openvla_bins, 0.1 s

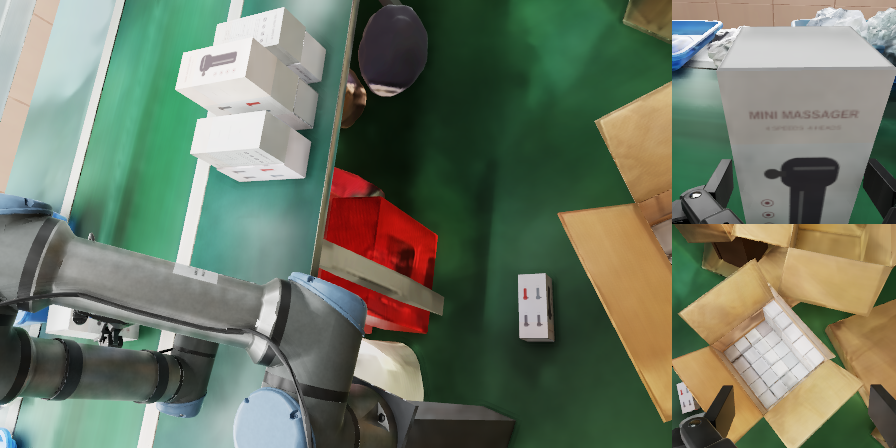R 385 -2 294, 61 -19 77, 79 20 -58, 88. L -461 183 1162, -61 27 75, -1 -94 33, 88. Camera 1584, -51 -27 -81

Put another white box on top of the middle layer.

128 128 128 128 128 128 255 128 128 128 128 128 129 214
